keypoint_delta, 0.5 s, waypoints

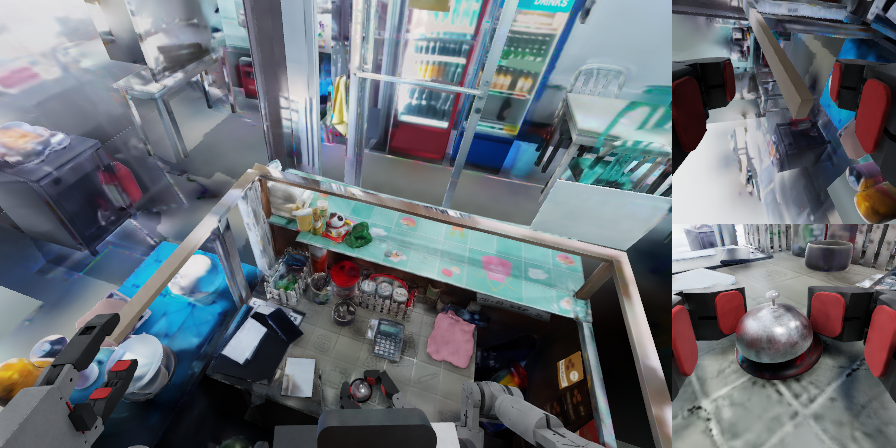R 84 1214 443, -50 26 83, 86 2 51, 22. L -462 702 325, -5 36 93, 1 93 -36, 106. Camera 1241, 1 71 70, 100 -1 0

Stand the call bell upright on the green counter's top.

R500500500437498462564501538 L500500500500500500500500500
